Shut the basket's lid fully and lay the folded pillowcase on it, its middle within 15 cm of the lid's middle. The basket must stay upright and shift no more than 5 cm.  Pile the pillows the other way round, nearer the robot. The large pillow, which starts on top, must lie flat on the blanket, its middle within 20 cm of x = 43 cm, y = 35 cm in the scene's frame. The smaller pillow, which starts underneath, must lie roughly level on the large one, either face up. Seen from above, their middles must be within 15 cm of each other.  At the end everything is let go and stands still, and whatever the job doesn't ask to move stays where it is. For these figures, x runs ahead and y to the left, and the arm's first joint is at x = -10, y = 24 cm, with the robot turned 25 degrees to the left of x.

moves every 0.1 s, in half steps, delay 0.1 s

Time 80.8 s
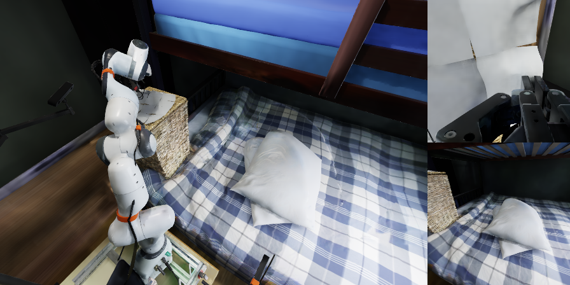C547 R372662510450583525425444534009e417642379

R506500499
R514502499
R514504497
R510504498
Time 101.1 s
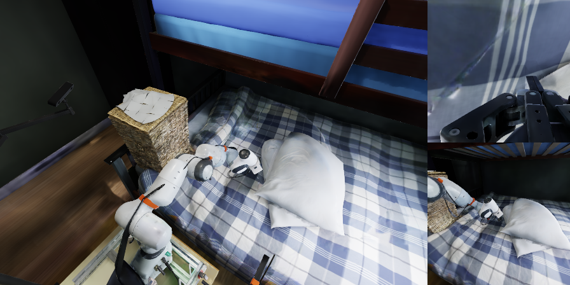C547 R586804471546583532533450580000e474698396

R521546483496502493500
R540530488497502495500
R555518497
R566512493
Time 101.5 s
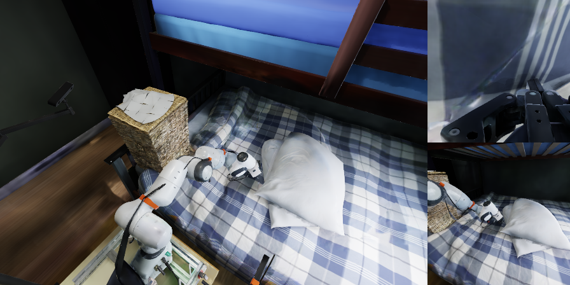C547 R588809468548583529534452581000e474702396

R572512485
R572512481
R577506476499496494500
R577502470498496492500
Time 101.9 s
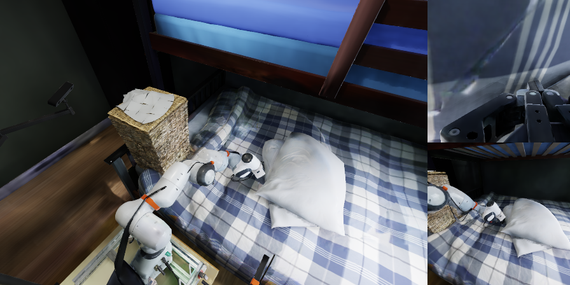C547 R594811466547583529536452580000e477707394

R566502472498496492500
R560502473498496492500
R554502477496494493500
R500500500500500500500
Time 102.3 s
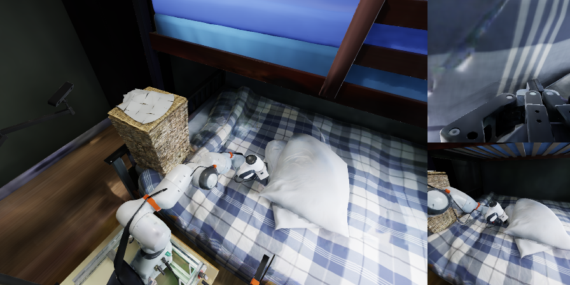C547 R599811464547583530536451579000e480709391

hold
hold
hold
R468480513500500500540
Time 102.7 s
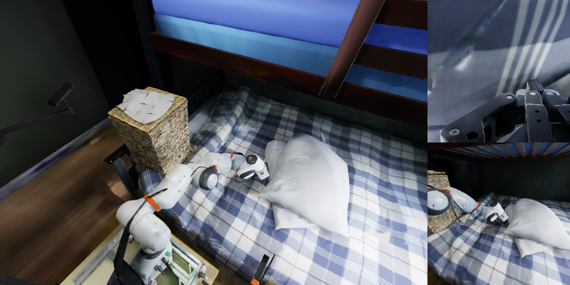C547 R599811464546583530536451579000e480709391

R438460527500500500540
R418442529498494502540
R405430526495490505540
R413428502491478514540
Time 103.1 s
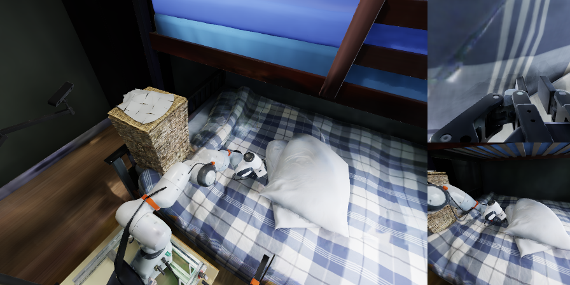C547 R594806468547583531535450579024e478704393

R424432477488468519540
R436438456484460524540
R444440446483454528534
R446438446482450530525
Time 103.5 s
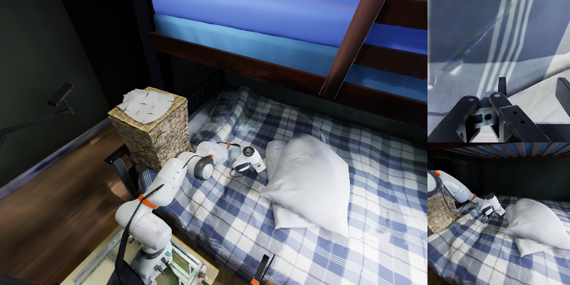C547 R587797468538587533528456585059e476690393

R446438448482448530517
R447438450481446528508
R447442452483446526500
R447444452483446526500
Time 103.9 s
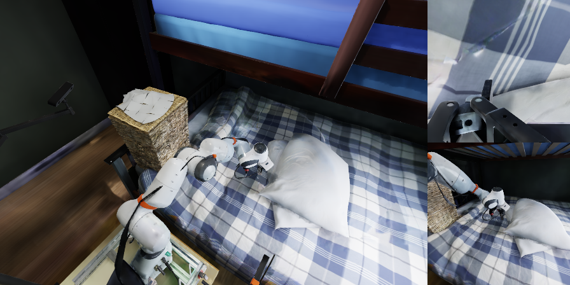C547 R583787461518593532514465593081e479678386

R451446451483446526500
R455448450486452523500
R459450449492458522500
R458462445506470517500
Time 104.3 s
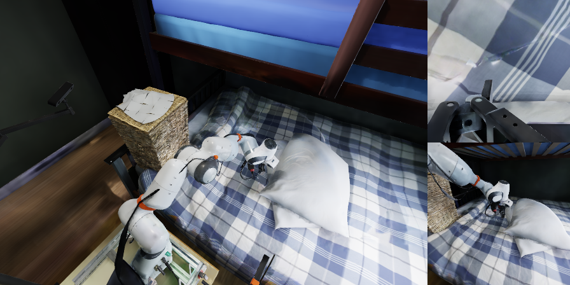C547 R576779455499596528496472596081e481671380

R455470440515482515500
R445482430527496513500
R431486424537506513500
R426486419543512511500
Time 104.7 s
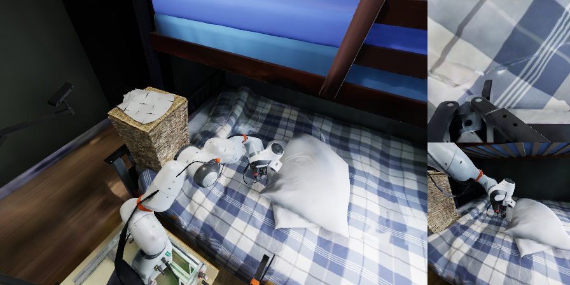C547 R573775447490593536493463593081e482664373

R421484416545516509500
R421484416544518505500
R424484418544522503500
R432488420538524498500
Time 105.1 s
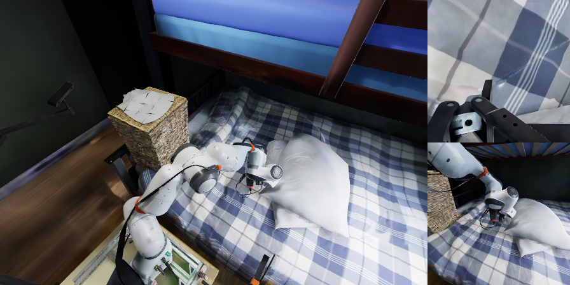C547 R566773437489580559505442581081e481654362

R441494422536528495500
R454500428532530489500
R461504430530534488500
R468508433528534486500
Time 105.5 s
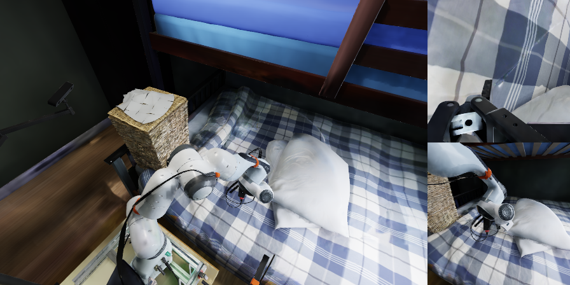C547 R561773428501566575516425565081e479648354

R472510432528536486500
R476510433527536484500
R476506435530536486500
R479506437529536484500
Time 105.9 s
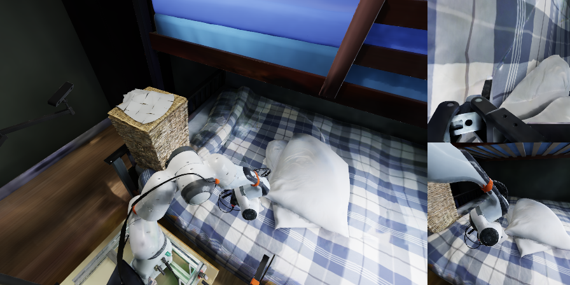C547 R560775419522553582523415548081e479646348

R481504439529536484500
R486508444525536483500e513502465
R493512446523538481500e520510469
R502518453520540478500
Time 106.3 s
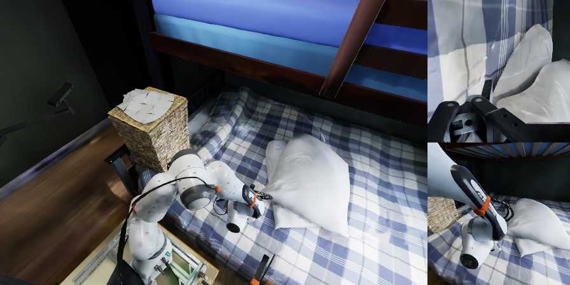C547 R559776410542537583524408530081e481646345

R507526456517540476500
R508532462514538479500
R508532468510534481500
R507530474509528484500
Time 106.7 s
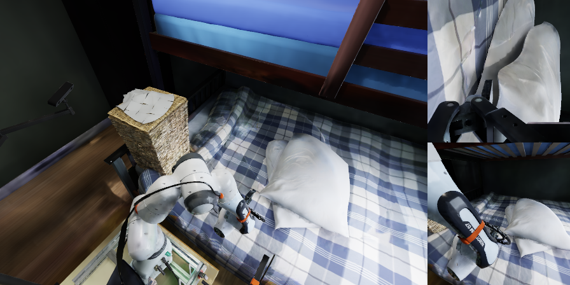C547 R562778404563523574518403516080e484649343

R501522484506518489500
R500520488504516491500
R500516488504514491500
R500516488504516491500e528528476
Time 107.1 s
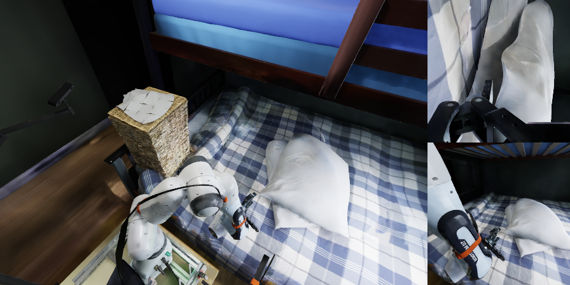C547 R564780401572516567513401510080e489653342

R499518486504516491500e530532469
R499520484504518491500
R497518486503514493500
R495516495502508498500
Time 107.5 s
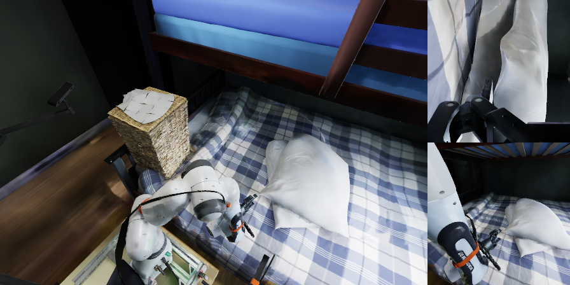C547 R565781398578511561509401506080e492657340

R490512502e514514479
R493506504e510508480
R493506504
R492508502
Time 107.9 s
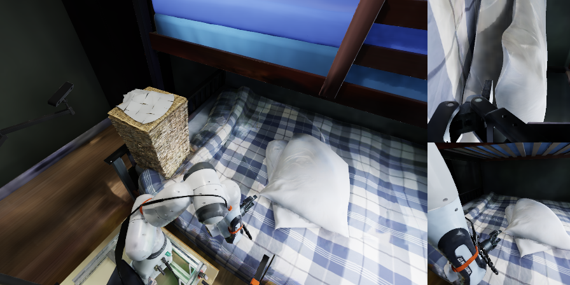C547 R565782398580510559508400505080e493658339

R491510504
R491508504
R493504504
R496500503
